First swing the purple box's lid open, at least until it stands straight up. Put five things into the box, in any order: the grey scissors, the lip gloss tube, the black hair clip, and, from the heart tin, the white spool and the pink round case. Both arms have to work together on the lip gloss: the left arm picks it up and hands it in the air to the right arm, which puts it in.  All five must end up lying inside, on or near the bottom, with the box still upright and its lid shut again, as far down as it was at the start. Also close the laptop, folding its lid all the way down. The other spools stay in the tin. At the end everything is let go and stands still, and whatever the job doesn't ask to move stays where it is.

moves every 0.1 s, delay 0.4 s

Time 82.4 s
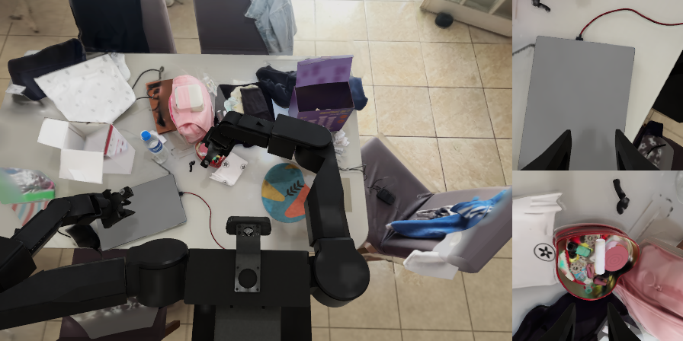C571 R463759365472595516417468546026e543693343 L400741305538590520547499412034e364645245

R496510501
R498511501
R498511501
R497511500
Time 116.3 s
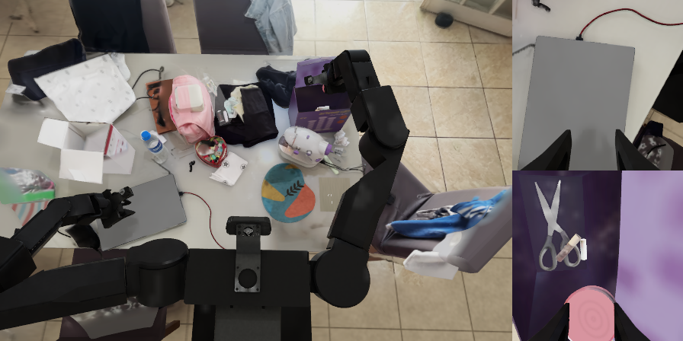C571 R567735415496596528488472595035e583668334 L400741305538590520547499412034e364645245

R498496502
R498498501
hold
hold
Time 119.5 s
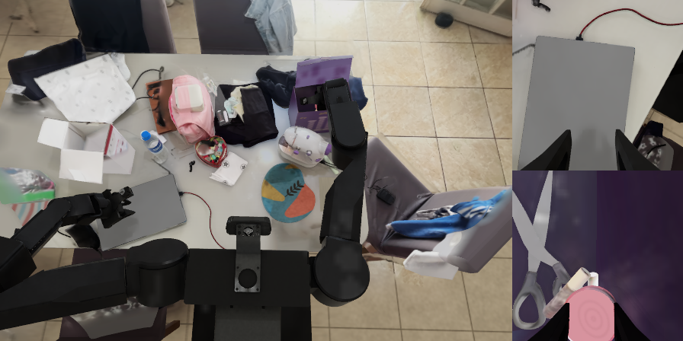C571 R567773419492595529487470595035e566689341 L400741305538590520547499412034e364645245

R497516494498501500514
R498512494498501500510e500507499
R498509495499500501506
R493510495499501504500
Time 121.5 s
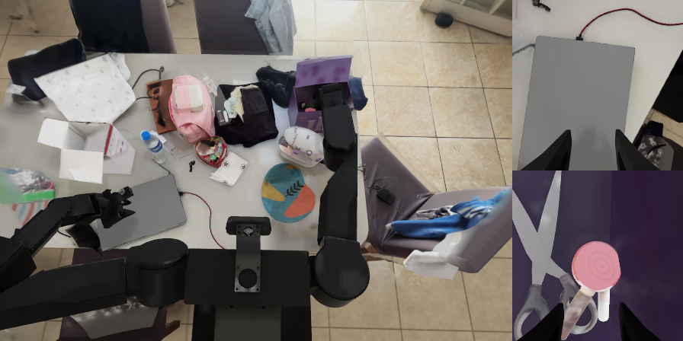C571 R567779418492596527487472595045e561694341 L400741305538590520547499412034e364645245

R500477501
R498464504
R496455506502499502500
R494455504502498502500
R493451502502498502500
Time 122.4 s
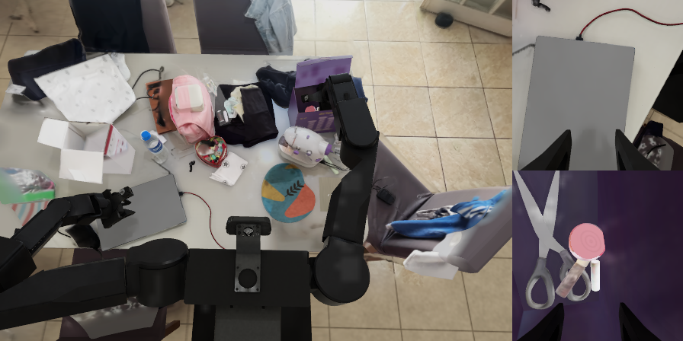C571 R568764417494596526488473596045e574683339 L400741305538590520547499412034e364645245

R495455465501500506500
R494466463501500505500
R494474466501500504500
R492479468500500504500
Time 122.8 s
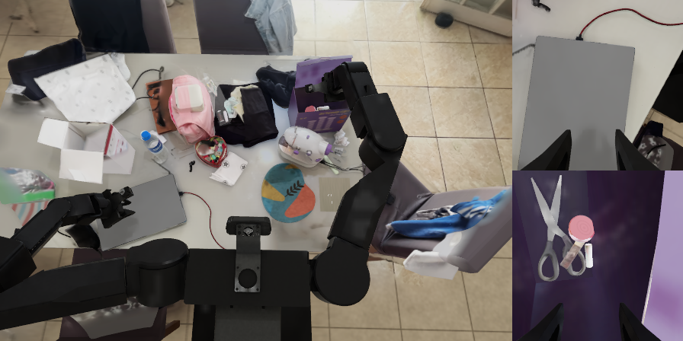C571 R568744413493596528491471595045e587674333 L400741305538590520547499412034e364645245

R483484471500500504508
R476488474501502504508
R474495475500501503505e512505490
R471500477500500503500e508509494
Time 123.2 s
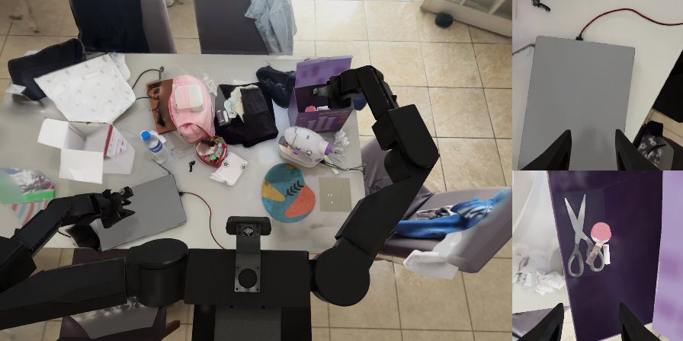C571 R567733399487595527497472596045e603673323 L400741305538590520547499412034e364645245

R467502481501502506500
R463506478499502506500
R474504483499500504500
R475503485500500504500
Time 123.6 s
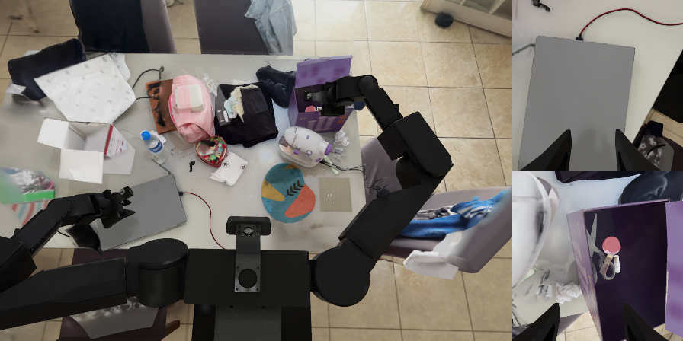C571 R559729391483594529504472596052e609672318 L400741305538590520547499412034e364645245

R470502485500503505500
R461504478499502506500
R471503483500499504500
R469503483500499504500
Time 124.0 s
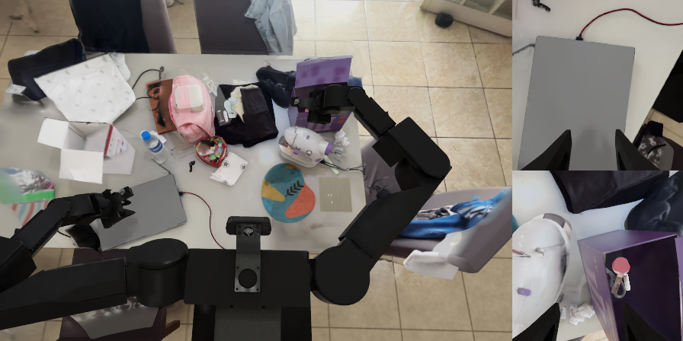C571 R547730386478593530511472595052e610675317 L400741305538590520547499412034e364645245

R465502484500502505500
R457504477499500506500e491521508
R466503481500498505500e493518506
R467503482500499506500
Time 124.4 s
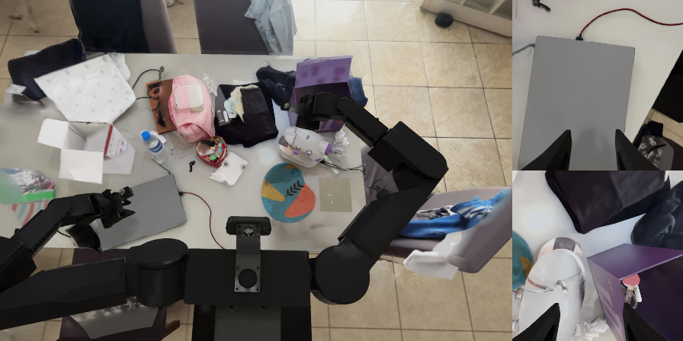C571 R538731382475592531519473594052e609679318 L400741305538590520547499412034e364645245

R468501485500503505500
R459502479500501506500
R466502481500498504500
R470501482500499504500
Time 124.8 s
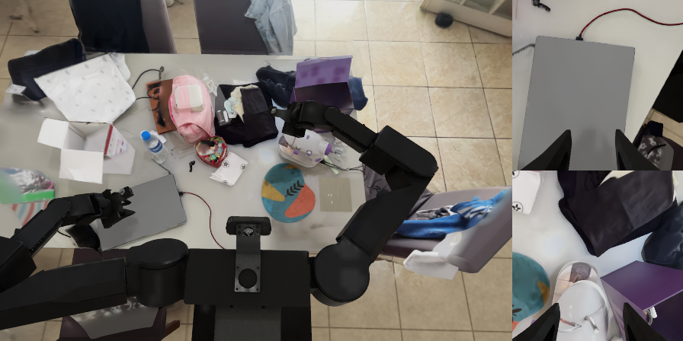C571 R527733376470590532525475594052e607684320 L400741305538590520547499412034e364645245

R468501485501503506500
R459503478500502507500e480525511
R468503479499498504500
R469501482500499505500
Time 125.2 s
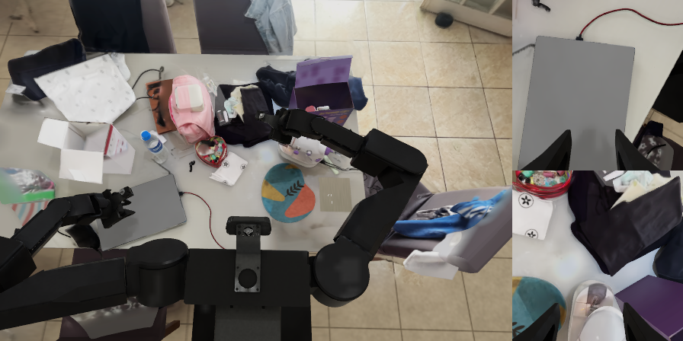C571 R516734372466588534531477592052e603688323 L400741305538590520547499412034e364645245

R468501486501503506500
R459505478499502507500
R468504480499499505500
R473507485500500505500
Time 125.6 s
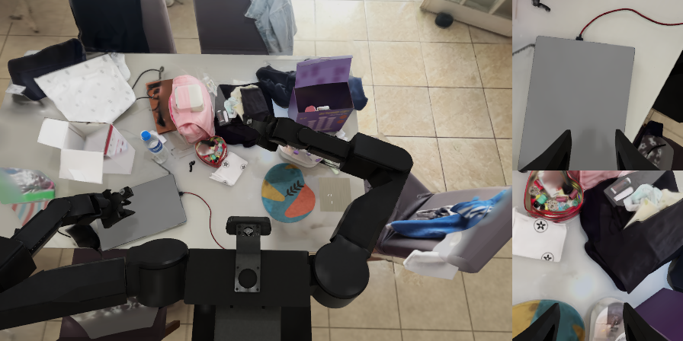C571 R505735367463586536538479590052e597695327 L400741305538590520547499412034e364645245

R473512490500504505500
R462518483498502506500
R470513484499499504500
R476515489499501504500
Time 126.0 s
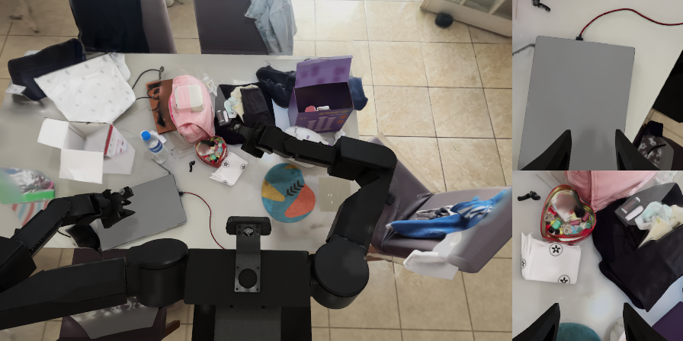C571 R494737364459583538544481588052e589701330 L400741305538590520547499412034e364645245

R476518494500504505500
R465525487498503506500
R473520489497501504500
R477518493498503503500e478525496
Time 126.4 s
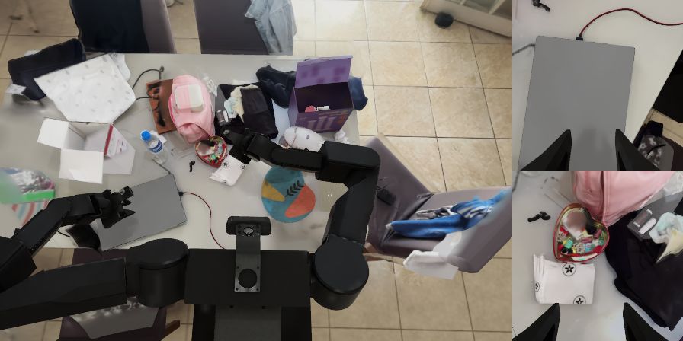C571 R483741361455579541549484586052e581708332 L400741305538590520547499412034e364645245

R476519498499506505500e476528494
R465526490497505507500
R475516492498502504500
R478517495499503503500
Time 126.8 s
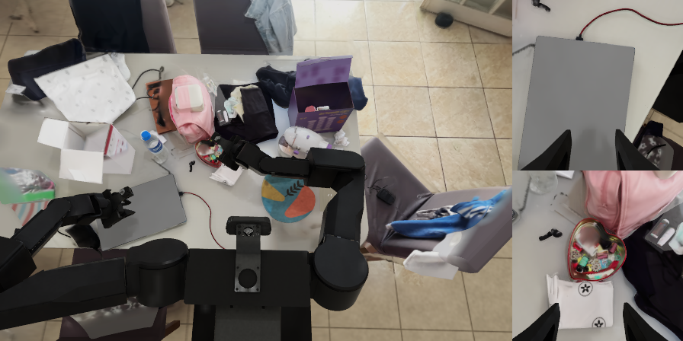C571 R473747358451576543554487583052e572716333 L400741305538590520547499412034e364645245

R475520497499505505500
R466528489497505505500
R475520489498503503500
R479520495499502502500
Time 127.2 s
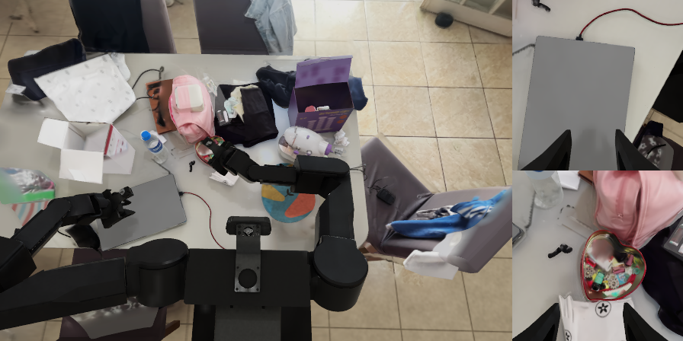C571 R463753357448572546559492580052e563725331 L400741305538590520547499412034e364645245

R478523500500504503500
R474530496498505503500e473525483
R480521492498502501500e480518487
R487519497
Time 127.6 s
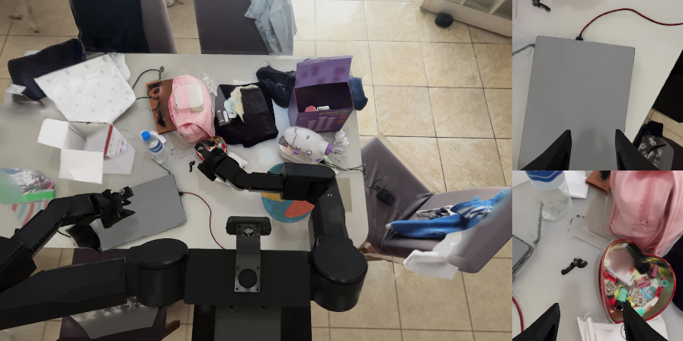C571 R453759354446569548564497577052e554732328 L400741305538590520547499412034e364645245

R490517504
R490518505500501500500
R489517499
R492516498
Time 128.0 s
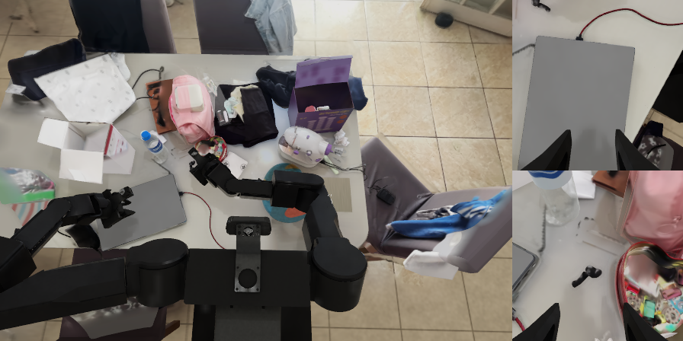C571 R446767353445567549567500574052e547738324 L400741305538590520547499412034e364645245

R494512499
R494510498
R494510497
R494511497
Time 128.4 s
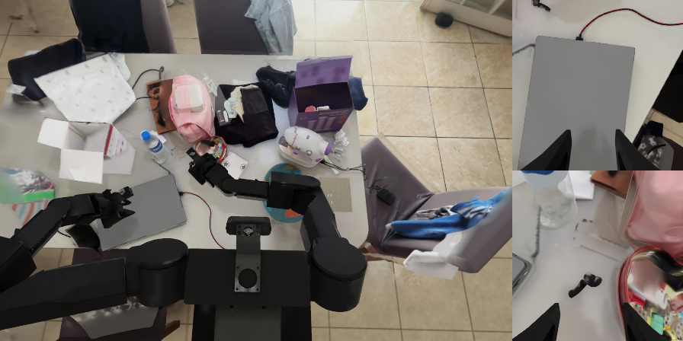C571 R443772355445566551568499574052e544740322 L400741305538590520547499412034e364645245

R493511496
R493511497
R495508496
R497506496
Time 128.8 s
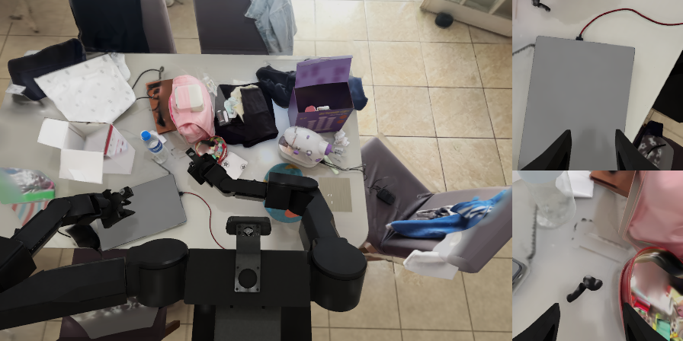C571 R441775356445566551568499573052e542741322 L400741305538590520547499412034e364645245

R498504496
R498503497
R498504496
R498503496
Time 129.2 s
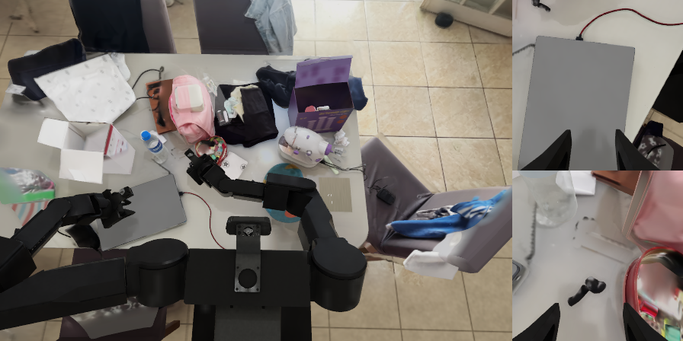C571 R440777356446566551568499573052e541741321 L400741305538590520547499412034e364645245

R498503497
R498501498
hold
hold
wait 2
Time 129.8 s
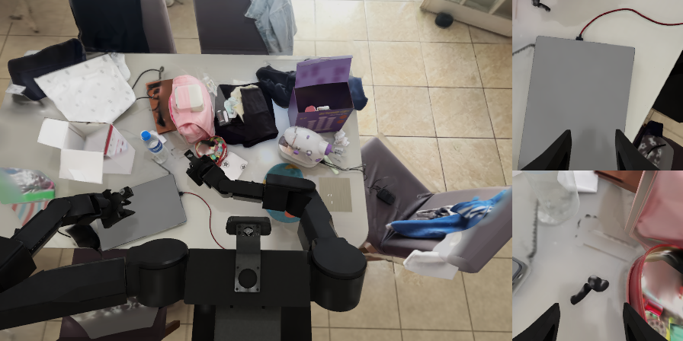C571 R440777356446567551568500574052e541742321 L400741305538590520547499412034e364645245

R497504502
R495507504500501500500
R491514507501503500500
R490517508501503500500
R492516506
R496513507
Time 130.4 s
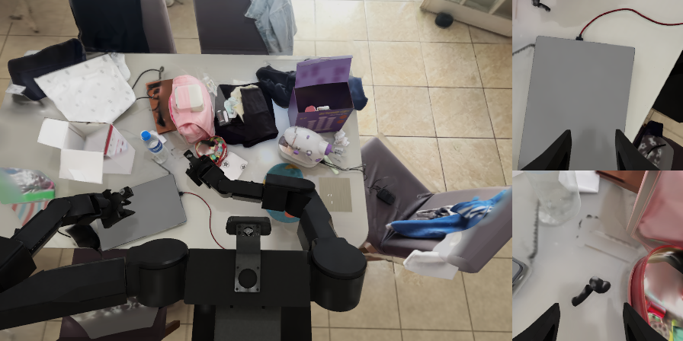C571 R439778356445567551568500574052e539742321 L400741305538590520547499412034e364645245

R497511508501502499500
R498510506
R498507503
R499506503
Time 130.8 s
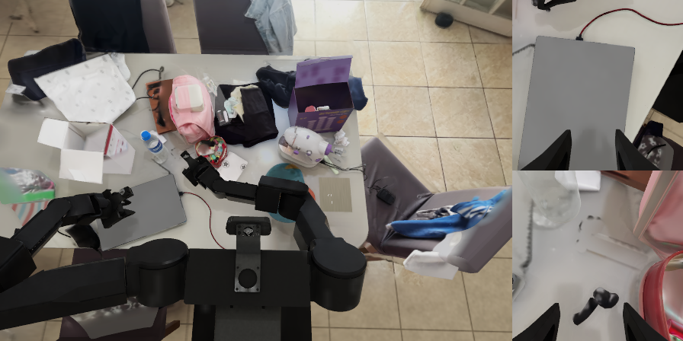C571 R435783358446566552569499572052e534743319 L400741305538590520547499412034e364645245

R499506504
R498507503
R499505502
R499504502
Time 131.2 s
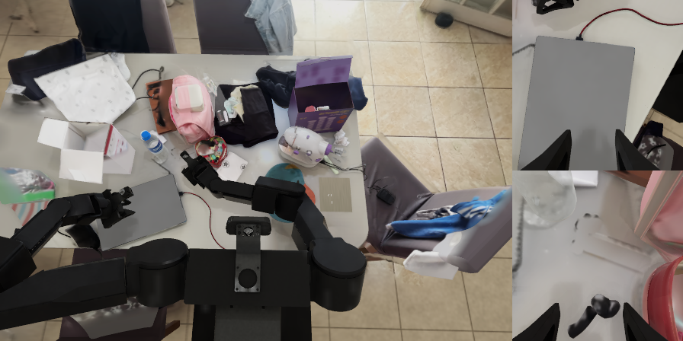C571 R434787359448566553570498571052e532743318 L400741305538590520547499412034e364645245

R499503503
R499502502
hold
hold
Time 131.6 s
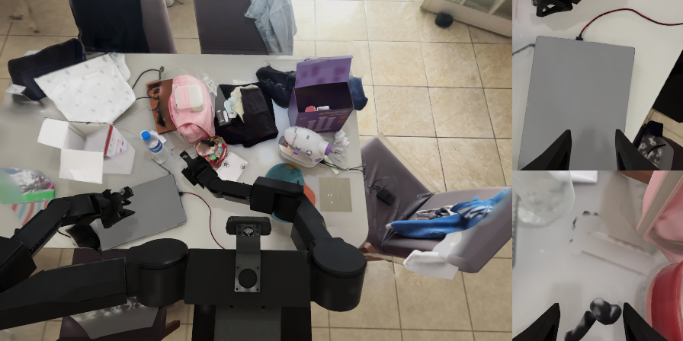C571 R433789360448566554570498571052e531743318 L400741305538590520547499412034e364645245

hold
hold
hold
R500501501
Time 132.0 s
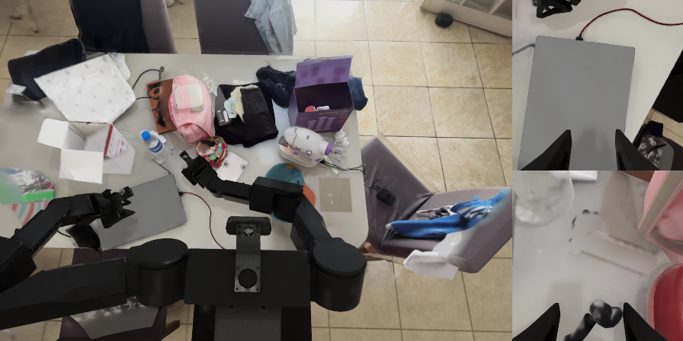C571 R433790360448566554570498571052e530743318 L400741305538590520547499412034e364645245

R500503501
R500503500500500500495
R501502500499500500495
R502502500499500500494
R502502501500501499494
R503502502500501499494
R502502501500500499494
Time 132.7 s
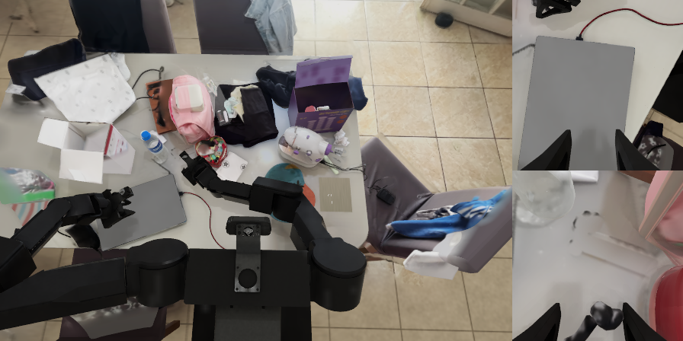C571 R432790360447566554570498571048e530743318 L400741305538590520547499412034e364645245

R502502502500500500494
R503502502500501500494
R503502502500501499494
R502501501500501499494
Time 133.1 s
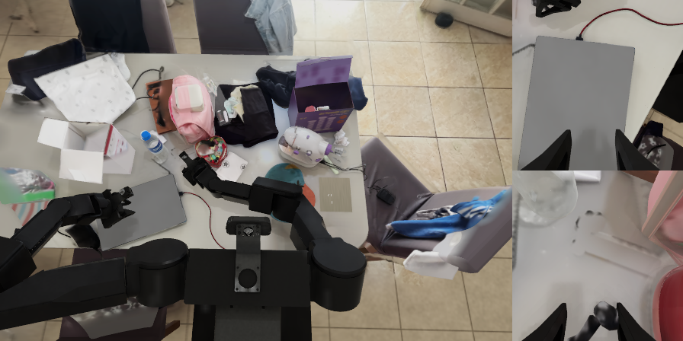C571 R432790360447566553570498572039e530743318 L400741305538590520547499412034e364645245

R501501501500500500494
R501501501500500500494
R502501502500500500494
R502501501500500500494
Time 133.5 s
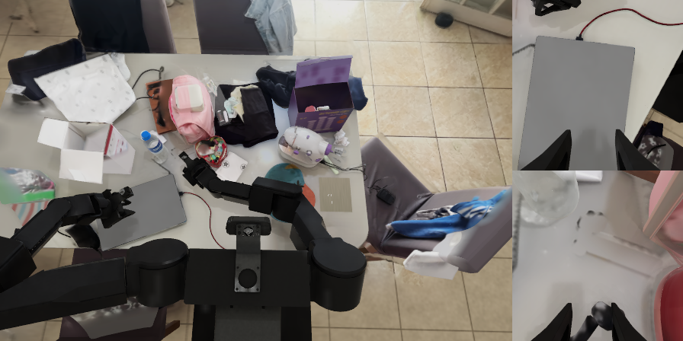C571 R432790360447566553570499572030e530743317 L400741305538590520547499412034e364645245

R502501502500501500495
R502501502500500500507
R502501501
R502501501
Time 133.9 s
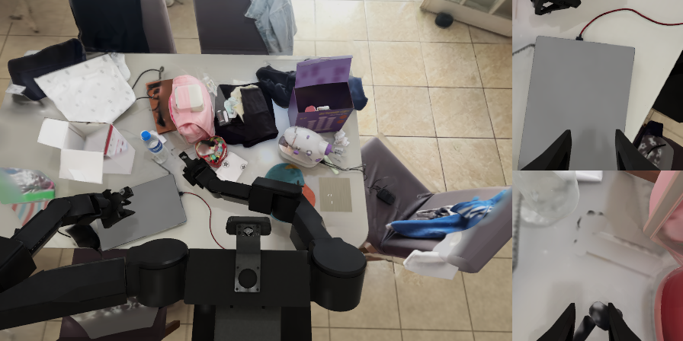C571 R432790360447566553570499572026e530743317 L400741305538590520547499412034e364645245

R502501501
R502501501
R502501501
hold
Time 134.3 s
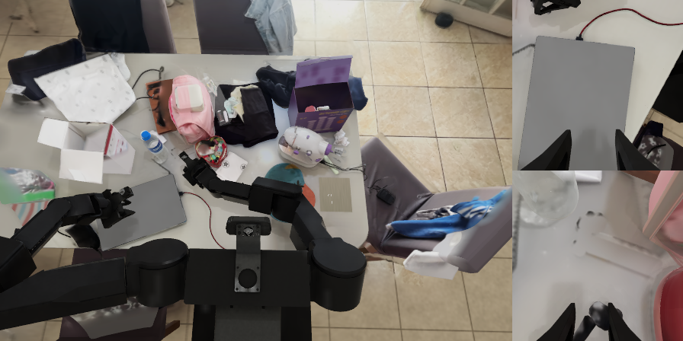C571 R432790360447566553570499572026e530743317 L400741305538590520547499412034e364645245

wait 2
R501499500
R501498500
R502493499
R503487498
R503481496
R501475494
R497475493502498502500
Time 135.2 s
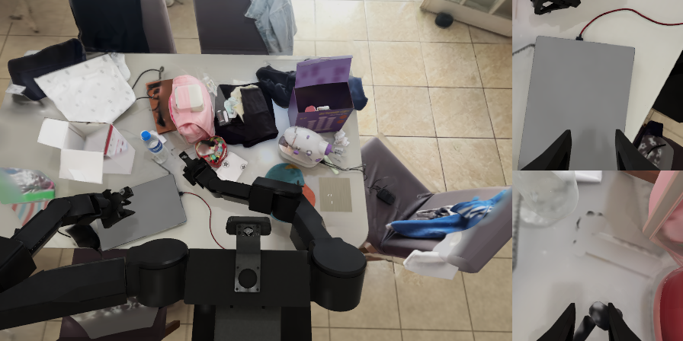C571 R432790360447566553570499572026e530743318 L400741305538590520547499412034e364645245

R491473493503497503500
R488476495503497503500
R489481498503497503500
R491485499502497502500
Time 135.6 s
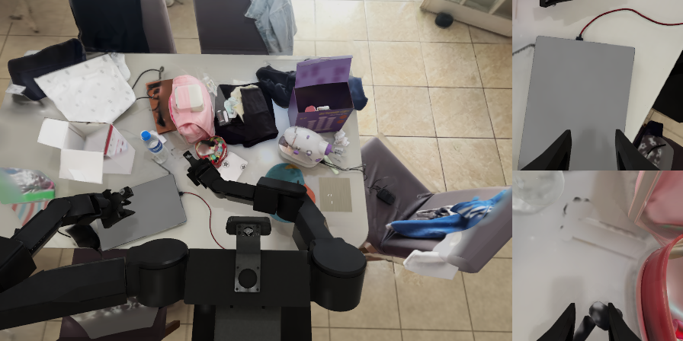C571 R437789359451569552572499570026e534744318 L400741305538590520547499412034e364645245

R491486499502498502500
R491486499503498502500
R491486498502498502500
R491487498502498502500
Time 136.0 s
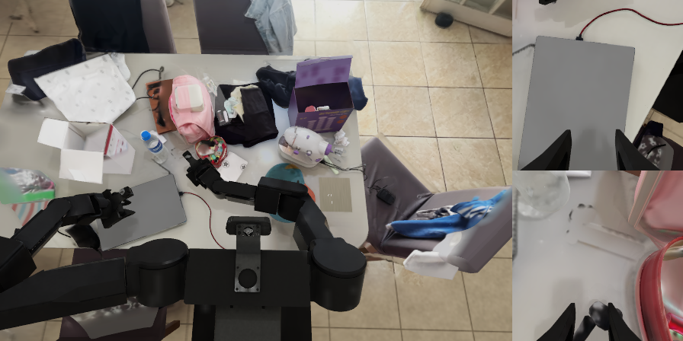C571 R437787358450569552572499570026e534744318 L400741305538590520547499412034e364645245

R493492498
R496496498
R496497497
R496497497
R497498498
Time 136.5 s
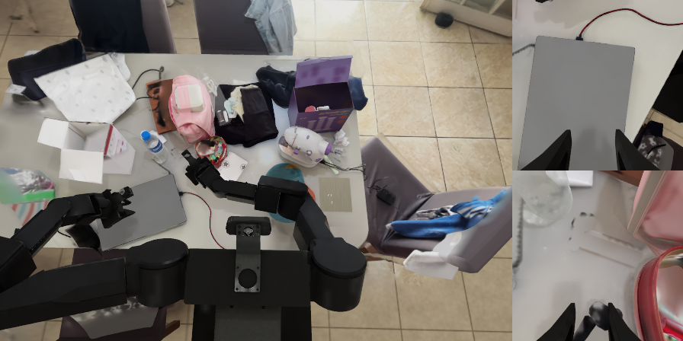C571 R436784359448567553571499570026e534743319 L400741305538590520547499412034e364645245

hold
hold
hold
R503494499
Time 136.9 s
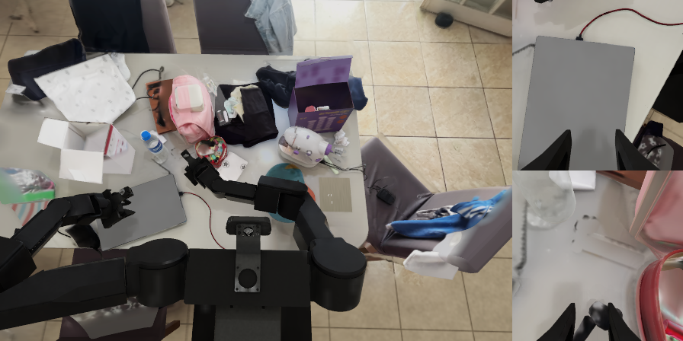C571 R435783358448567553571499571026e534743319 L400741305538590520547499412034e364645245

R505488497
R512474495
R520466494
R531463497501498497500
R534462498500495495500
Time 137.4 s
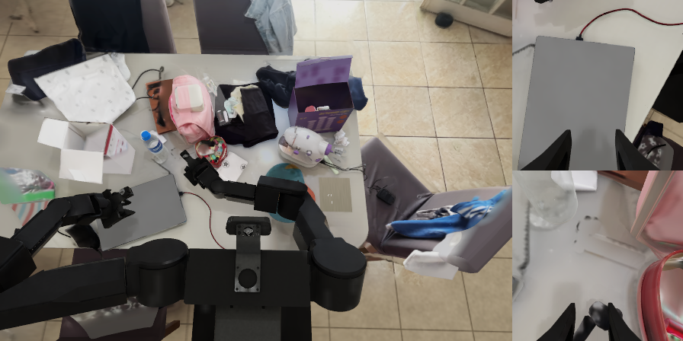C571 R435782357448567553571499571026e535742320 L400741305538590520547499412034e364645245

R542463503501493492500
R548465506501493490500
R552467508500493488500
R551467507500493488500
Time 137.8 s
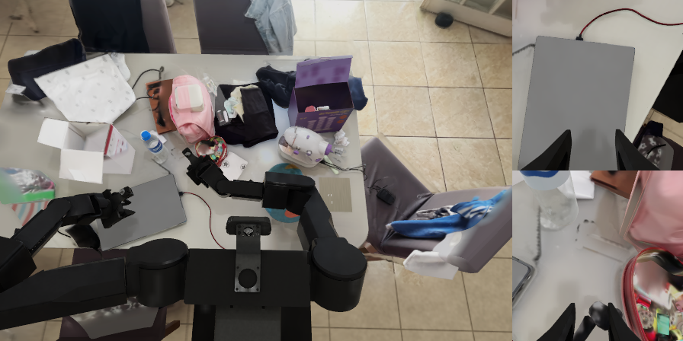C571 R442769354449569551569497572026e542738324 L400741305538590520547499412034e364645245

R550465508501493489500e544467510
R550465508500493490500e545466506
R551465510500494490500
R552463513502494489500
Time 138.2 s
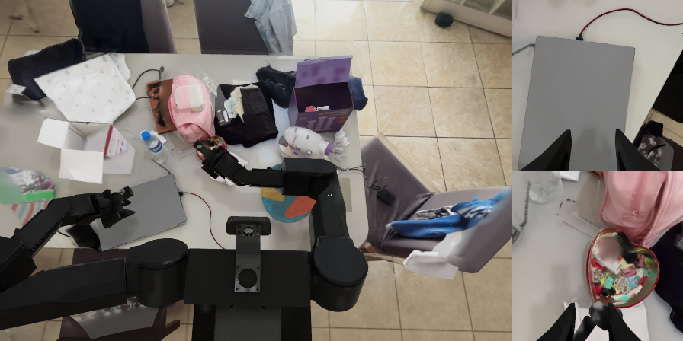C571 R460757355456578545559487579026e557725332 L400741305538590520547499412034e364645245

R546470514501496492500
R541479515501497494500e535461497
R538487514500498494500e531463495
R540489518501498492500
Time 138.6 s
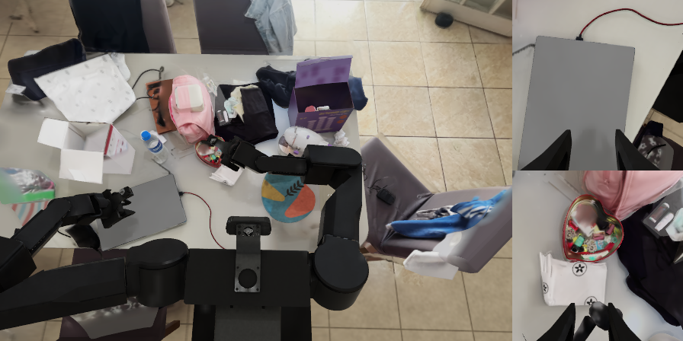C571 R479745356465585539546479586026e572711335 L400741305538590520547499412034e364645245

R539495517499498494500
R541498520499500494500
R530499519500503496500e518477493
R529498519500502496500e516475493
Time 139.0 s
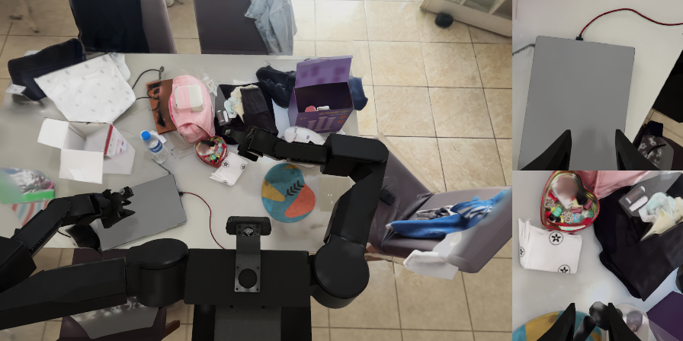C571 R493736360471588537537474589026e585696334 L400741305538590520547499412034e364645245

R535498517500499494500
R544497523499501494500
R534499519499504496500
R530497519500503496500
